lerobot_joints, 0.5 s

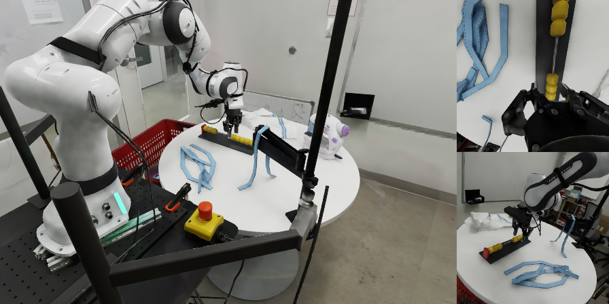R joints 8 60 -8 -83 8 145 90, 705 20 70, 2 -1 -100, 100 -3 2, 56. Camera -259 -560 687, 71 45 -54, 53 -85 0
{"j1.pos": 8.0, "j2.pos": 60.4, "j3.pos": -7.6, "j4.pos": -83.4, "j5.pos": 8.4, "j6.pos": 144.6, "j7.pos": 90.1, "grip.pos": 63}

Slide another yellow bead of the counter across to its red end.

{"j1.pos": 7.1, "j2.pos": 65.8, "j3.pos": -6.5, "j4.pos": -77.8, "j5.pos": 9.1, "j6.pos": 146.1, "j7.pos": 88.9, "grip.pos": 64}
